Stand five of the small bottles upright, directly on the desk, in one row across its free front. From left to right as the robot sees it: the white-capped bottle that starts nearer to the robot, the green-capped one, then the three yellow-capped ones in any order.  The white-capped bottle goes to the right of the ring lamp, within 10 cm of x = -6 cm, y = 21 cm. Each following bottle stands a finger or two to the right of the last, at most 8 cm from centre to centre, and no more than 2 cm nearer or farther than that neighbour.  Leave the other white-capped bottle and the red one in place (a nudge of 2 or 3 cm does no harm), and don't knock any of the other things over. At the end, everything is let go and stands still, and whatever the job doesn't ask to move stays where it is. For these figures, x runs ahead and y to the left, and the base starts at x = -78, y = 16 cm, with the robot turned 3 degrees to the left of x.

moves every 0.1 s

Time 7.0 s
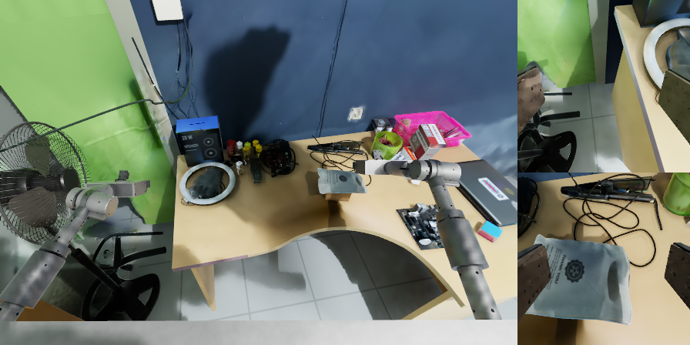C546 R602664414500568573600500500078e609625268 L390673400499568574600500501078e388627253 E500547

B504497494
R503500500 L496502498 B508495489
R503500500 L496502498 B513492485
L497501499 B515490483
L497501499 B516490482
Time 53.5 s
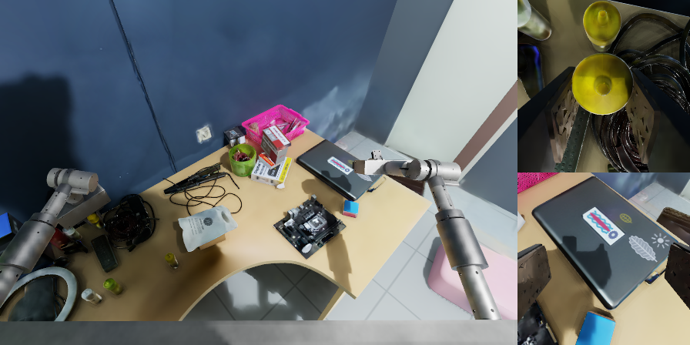C546 R597661417500568573600500500078e603623271 L348690376477596519563499578029e377622272 E500547

L500462499
L510458493500504500490
L520455487500508500490
L529461480500513500490
L536469475500517500490
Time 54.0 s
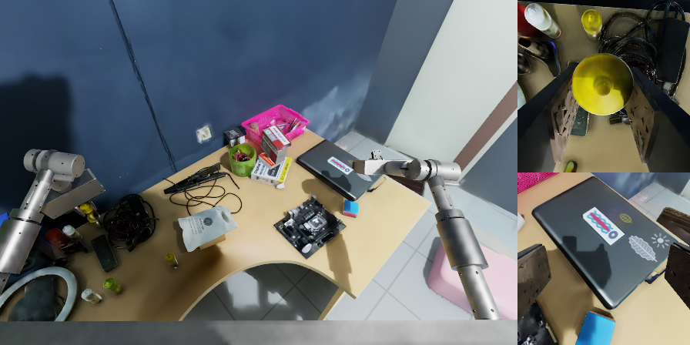C546 R597661417500568573600500500078e603623271 L358666370481595523574499567029e378622268 E500547

L521484484500509500490
L504498495
hold
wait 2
L504504499500504501490e498500495
L515515495500513503490e494500482
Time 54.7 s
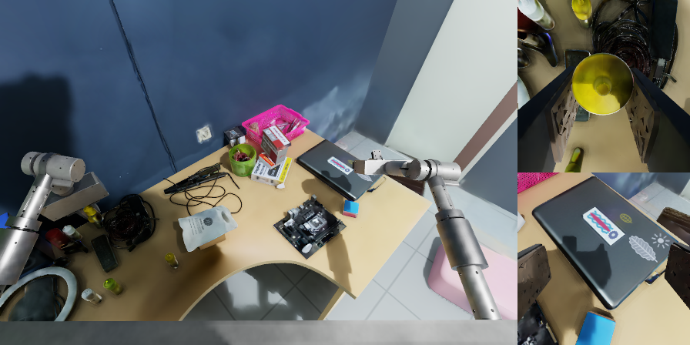C546 R597661417500568573600500500078e603623271 L364665367482595525581500559029e378623261 E500547

L530529486500524505490e490499466
L546542474499533505490e488497452
L561552459498537502490e488493446
L571553446497536499490e489490444
L571547438497532497490e492488449
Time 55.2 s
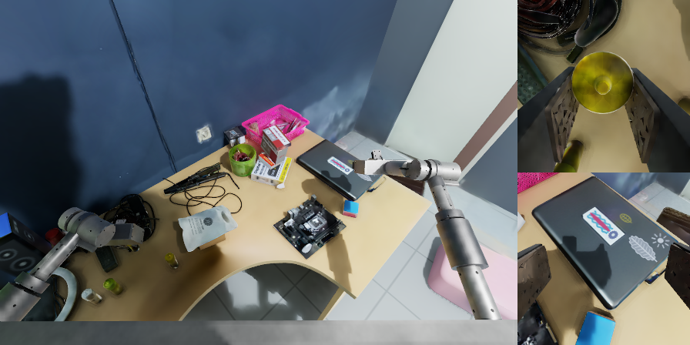C546 R597661416500568573600500500078e603623271 L395688348497595531600503500029e372620239 E500547

L562536443498525496490e495488458
L538521461498515497490e497492475
L514508484499505498490e499497491
L502501497
hold
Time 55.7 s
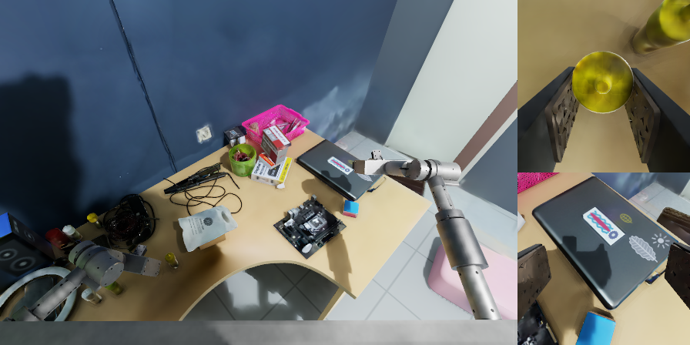C546 R597661416500568573600500500078e603623271 L408696335506595529598499481029e371617228 E500547

hold
hold
L499506501
L499512501500501501490
L500508500
L500505500
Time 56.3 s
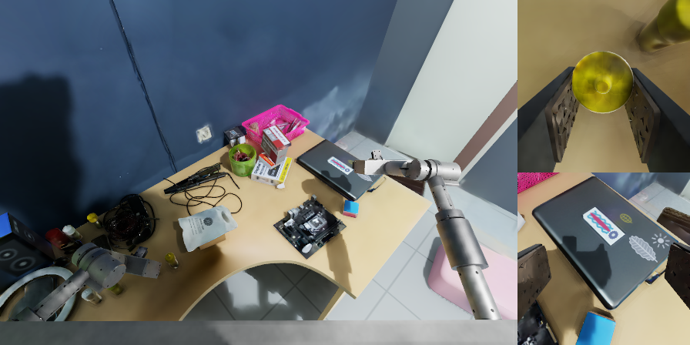C546 R597661416500568573600500500078e603623271 L408699335506596529598500481029e371617228 E500547

L500506500
L500503500500500500525
L500500500500500500525
L501499500500500500510
L500498500
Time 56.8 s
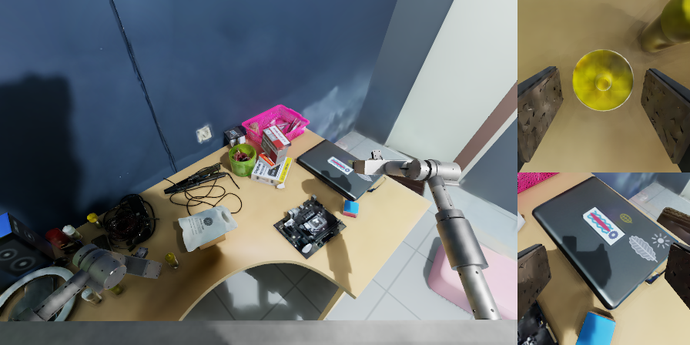C546 R597661416500568573600500500078e603623271 L408700335506595529598500481053e371617228 E500547

L500489500
L500480500
L500476500
L500474500
L490464507501496500505
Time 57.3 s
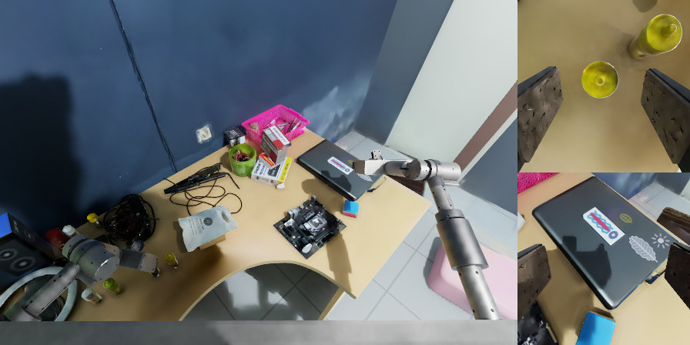C546 R597661416500568573600500500078e603623271 L407688336506595530598500482055e370617229 E500547

L480456513502492500505
L487474509502495500500
L497494502
hold
hold
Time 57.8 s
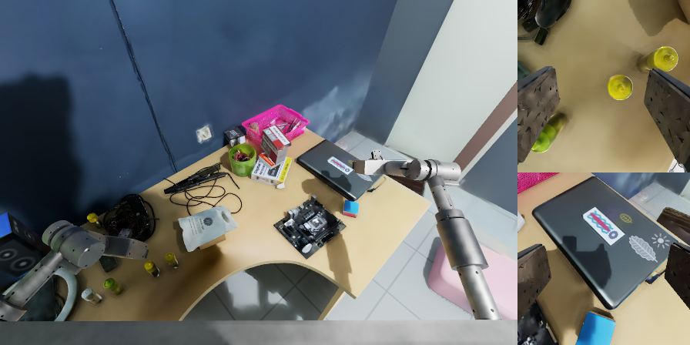C546 R597661416500568573600500500078e603623271 L403678339504595532599500487057e369617231 E500547

L492503506e498501505
L471511522501496502500e492501514
L443518541502490503500e486502525
L422519554504486503500e483501533
L409513561506484502500e481499537
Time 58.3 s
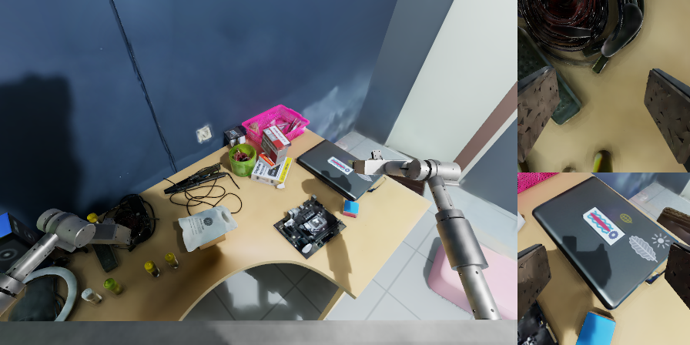C546 R597661417500568573600500500078e603623271 L375687357495594535600504503057e363617240 E500547

L406506560507483500500e482498539
L413501553507483498500e485497536
L432497541506486497500e488496530
L460495524504491498500e493497518
L484497509502496499500e497499506
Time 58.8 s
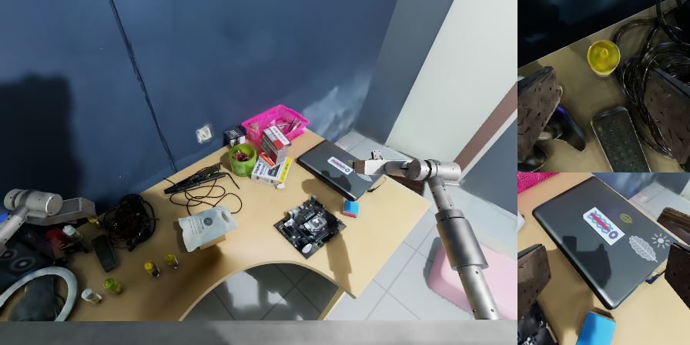C546 R597661417500568573600500500078e603623271 L340687377488590542596500527057e357616255 E500547

L498499502
hold
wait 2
L499505503
L498511506
L499512507499501501500
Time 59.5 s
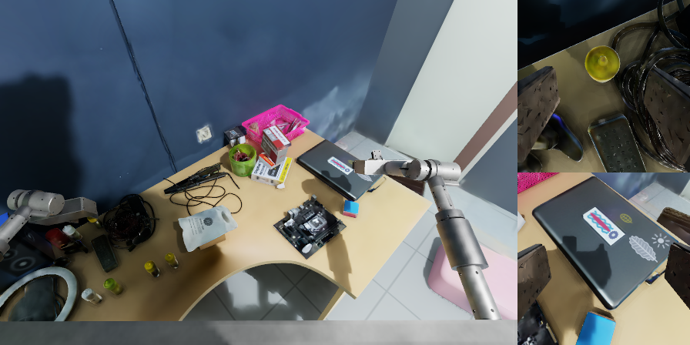C546 R597661417500568573600500500078e603623271 L340690379488590542596499528057e357616257 E500547

L499509506
L499509506
L498511506
L499512506
L499512506
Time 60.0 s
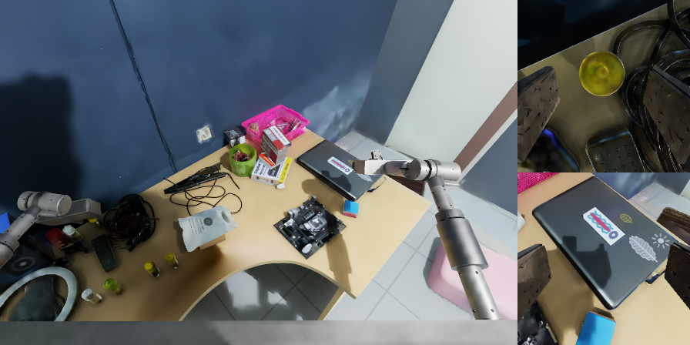C546 R597661417500568573600500500078e603623271 L339696382488590541596500528057e358616261 E500547

L499512506
L499512507
L499506504500500500461
L500501501501500500461
L500500500500500500481
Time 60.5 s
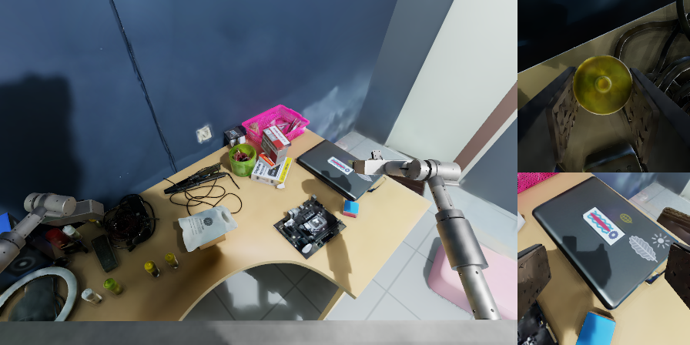C546 R597661417500568573600500500078e603623271 L338700384488590542596500528028e358616263 E500547

L501500501500500500491
L500500500500500500491
L500500500500500500491
L500489500
L500478500
L500475500
L500474500
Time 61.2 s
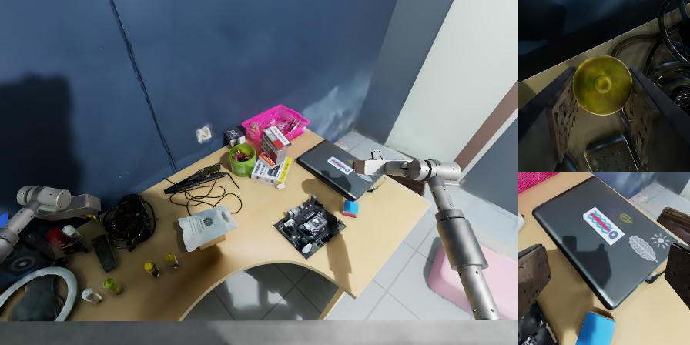C546 R597661417500568573600500500078e603623271 L339691385488590542596500527028e357615261 E500547

L509465491500504500490
L517457483500508500490
L524462474500513500490
L530468469500517500490
L531471466499516500490
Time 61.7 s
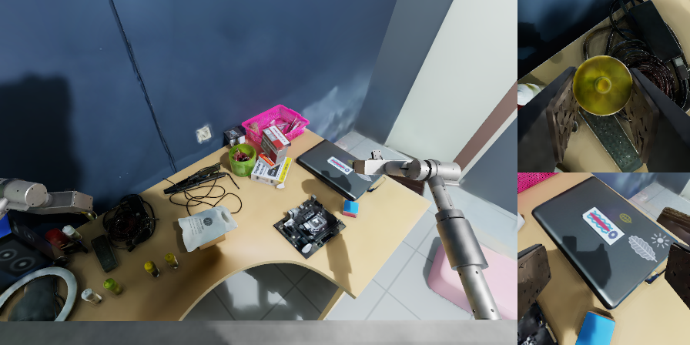C546 R597661417500568573600500500078e603623271 L351671373498590544600499506028e352613250 E500547

L531471466499515500490
L518484480500508500490
L503498494
hold
hold
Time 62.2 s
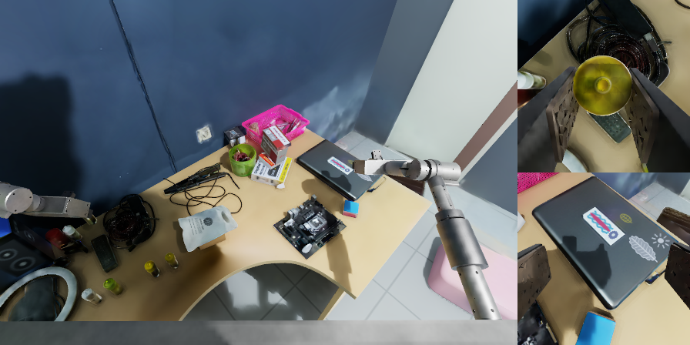C546 R597661417500568573600500500078e603623271 L357665366502590544600500495028e350611242 E500547

hold
L506508494500503501490e501499493
L522531476499508502490e503497476
L544553453499514503490e508494456
L562563433499518501490e513490443
L571558423499519499490e515486442
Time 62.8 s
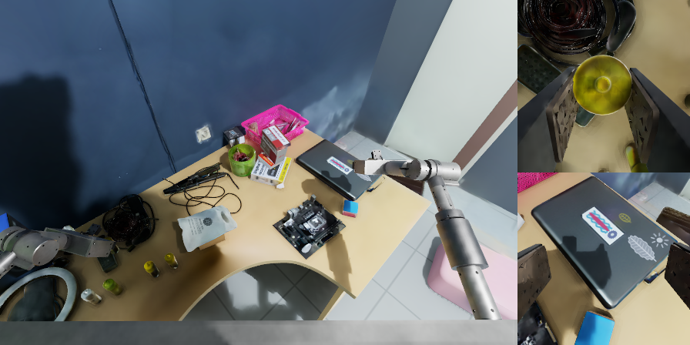C547 R600662413500568573600500500078e605624267 L381688343510590542596503472028e355610224 E500547

L566543429499515497490e515485451
L544524453499509497490e511490469
L517509481500503498490e504496488
L503501496
hold
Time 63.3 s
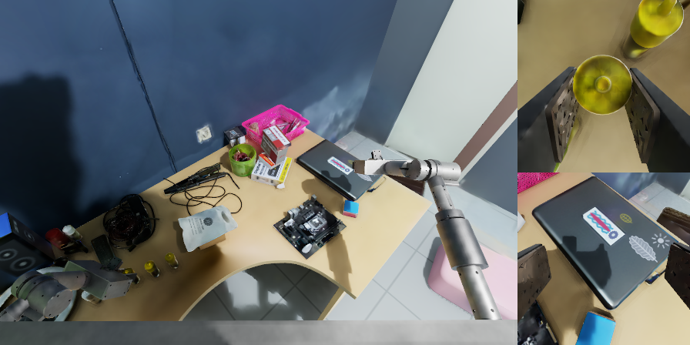C546 R597661416500568573600500500078e603623271 L394696329518590540592499462029e358605213 E500547

hold
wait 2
L500506501499501501490
L500512501
L500508501
L500505501
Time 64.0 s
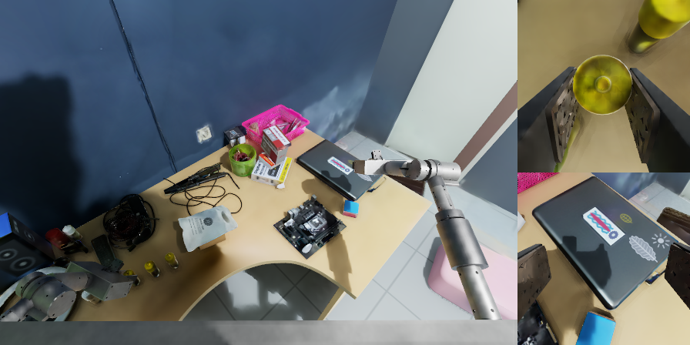C546 R597661416500568573600500500078e603623271 L394699329517590539592500461029e357605214 E500547

L500506501
L501503500500500500526
L500500500500500500526
L500499500500500500511
L500498500
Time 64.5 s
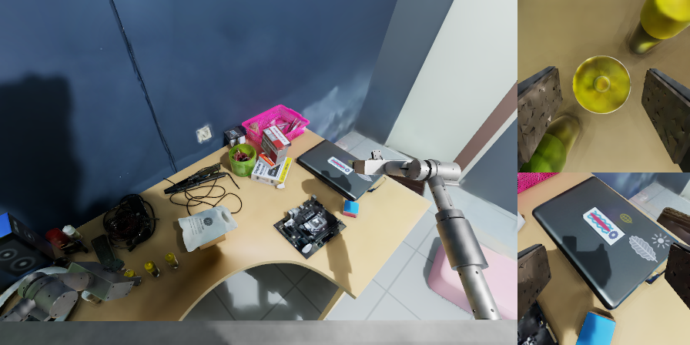C546 R597661416500568573600500500078e603623271 L394700329517590540592500461054e358606215 E500547

L500489500
L500480500
L500476499
L499474497
L495465489
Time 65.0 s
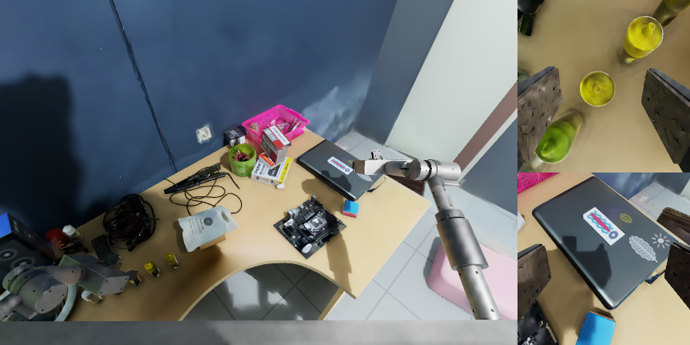C546 R597661416500568573600500500078e603623271 L394687329518590540592500460054e356603212 E500547

L491456481
L493475486
L498495495
hold
hold
